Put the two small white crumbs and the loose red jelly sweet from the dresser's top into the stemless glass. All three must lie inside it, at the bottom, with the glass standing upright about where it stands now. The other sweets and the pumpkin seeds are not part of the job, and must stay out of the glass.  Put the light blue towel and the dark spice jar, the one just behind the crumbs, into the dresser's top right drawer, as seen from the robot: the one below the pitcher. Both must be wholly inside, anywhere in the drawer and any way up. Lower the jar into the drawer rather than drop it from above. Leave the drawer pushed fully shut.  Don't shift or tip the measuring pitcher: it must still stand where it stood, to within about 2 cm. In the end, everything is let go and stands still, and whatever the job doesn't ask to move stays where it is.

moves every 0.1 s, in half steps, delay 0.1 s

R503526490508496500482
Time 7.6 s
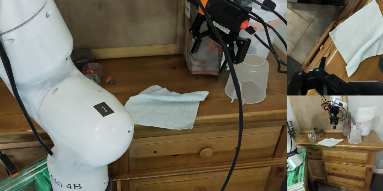C535 R536594425474596506434478572087e464491349

R507552483516494501482
R515598467532488499485
R518634455546484502495
R520662448554480502500
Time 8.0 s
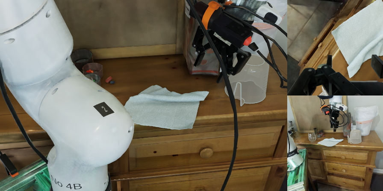C535 R538604421474595515430471565069e467491350

R522678444558478501500
R528686458561478500500
R531680476559478499500
R533644489543482497500e635530617
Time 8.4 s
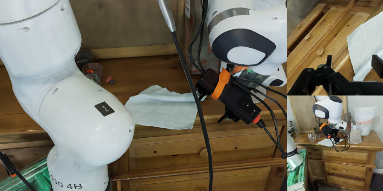C535 R539628414468586540426451546070e478492355

R544650505544480495500e657558647
R544616514531484493500
R552634527539480495500
R559650548547478498500
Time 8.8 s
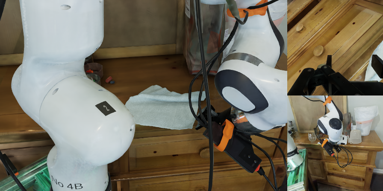C535 R541647414466578553422445530070e497500371

R568670565559476499500
R569680574559476499500
R565682581557478499500
R556652576546482500500
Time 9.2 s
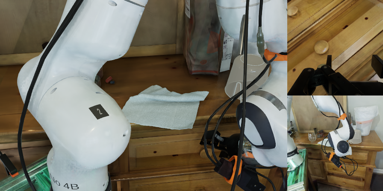C535 R547664421460564566420441509070e516515384

R548618569538486499500
R539568550528492498500
R533528535520496498500
R528502523514500496500
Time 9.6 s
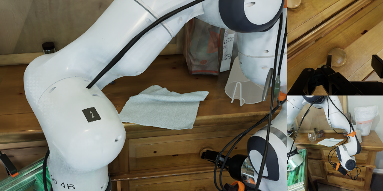C535 R551684429454552572421439493070e532538389

R524490516509502497500
R519486514509504497500
R513488510509504499500
R510490507507504498500
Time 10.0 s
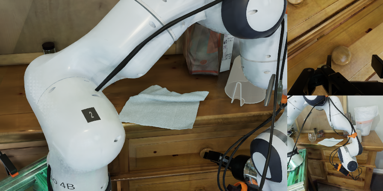C535 R553683430454551573420441492070e533540389

R507494504
R503496503
hold
hold
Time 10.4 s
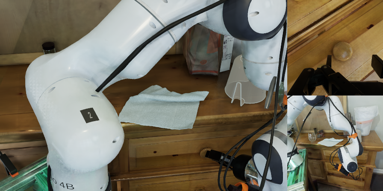C535 R554682431456550575420441491070e534540388

hold
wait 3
R497514516
R496528534497498501500
R488542553
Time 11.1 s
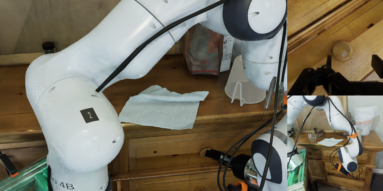C535 R554682432456549575420441491070e534541389

R481556561
R478562556494498500500
R478560545494498500500
R486548525494498500500
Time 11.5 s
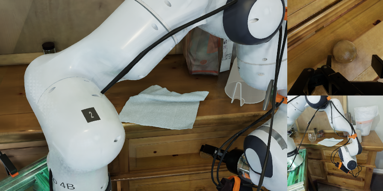C535 R550687442455548575420441490070e533543392

R497534510494500500500
R504526499494500498500
R508520496494500498500
R506520495494500498460
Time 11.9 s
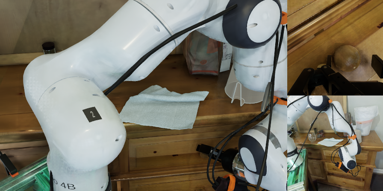C535 R549689443454548575420441489070e533546393

R503520497494500498460
R501518496496500501460
R498514499496500501460
R494508500497500501460
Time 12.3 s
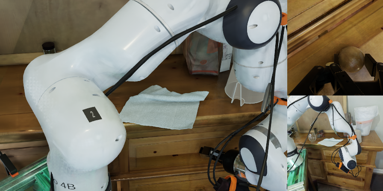C535 R551690443456550574419442491046e534546393

R492506500497500503460
R494508477497500503460
R497506455497500503460
R501506415
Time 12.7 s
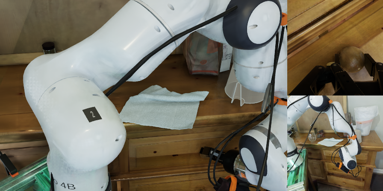C535 R551690443456550574419442491046e534546393

R505506376
R508506339
R511506317
R511506311
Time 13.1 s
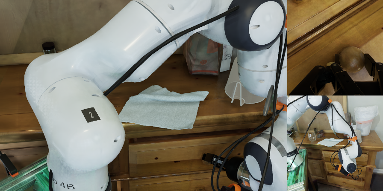C535 R552690430456550575419442491046e536546389

R510506313
R510506321
R507506328
R504506353
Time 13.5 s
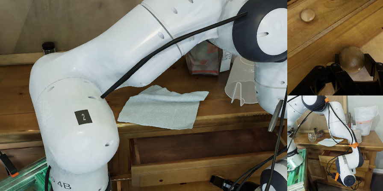C535 R555690408457549575419442491046e540547380

R501506375e520514443
R496506411497496503490e514510460
R493506441497496503490
R489506461497494503490
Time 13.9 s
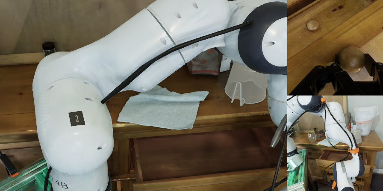C535 R557690396457549576419442492046e542548374

R488506471497494503490
R488506471497494503490
R488506471497494503490
R488506471497494503490
R488506471497494503490
R488506471497494503524
R489506469497494503524
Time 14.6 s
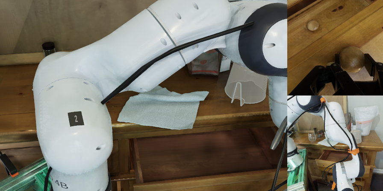C535 R557690396457549576419442492046e542548373

R489506469497494503524
R489504474497494503517
R509478471500498500509
R529454467
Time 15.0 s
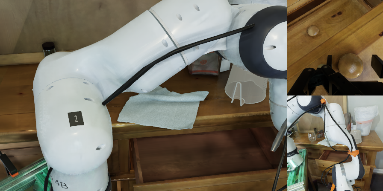C535 R555692391455551573420441492070e542549373

R538412472498498493500
R538374480492496487500
R512330516478490476500
R480298550464484468500
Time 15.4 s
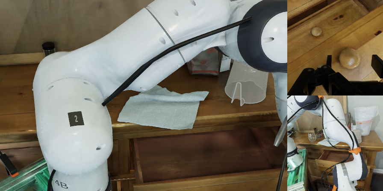C535 R561686385455555571417444491070e539543373

R447284582454480460500
R420276601450478457500
R397282610453478456500
R384290610455478455500
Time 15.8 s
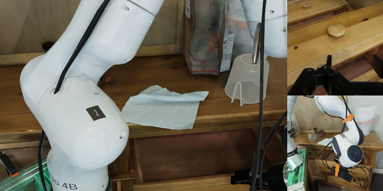C535 R560658393460582542409460491070e513512378

R377300621475482459500
R374306630494486460500
R367320639507490464500
R358340632511490470500
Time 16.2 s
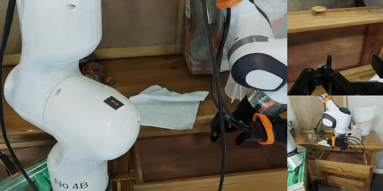C535 R548637407470593522405473486070e487495364

R350366625508490473500
R349388621504488474500
R348406618499488475500
R349416614498488474500
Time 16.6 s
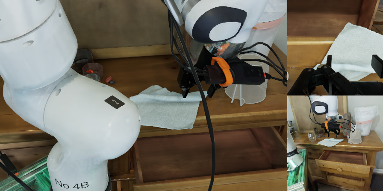C535 R527615431482596522404487476070e467492344

R348428612497488476500
R347438607497486476500
R344448604503494484500
R343454606507504492500
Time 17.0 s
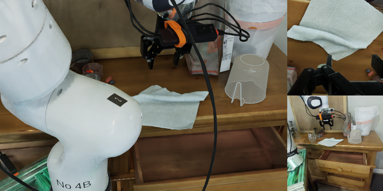C535 R507606447490598519405496469070e459493340

R340464605513512498500
R333472607516514503500
R327486605515516505500
R325496605515516507500e505492550
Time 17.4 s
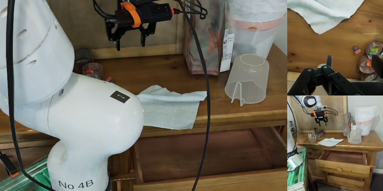C535 R481600465495597525404503472070e456493342

R322504606514516509500e508490568
R321508605513516510500
R322512606512516510500
R322516606512516508500
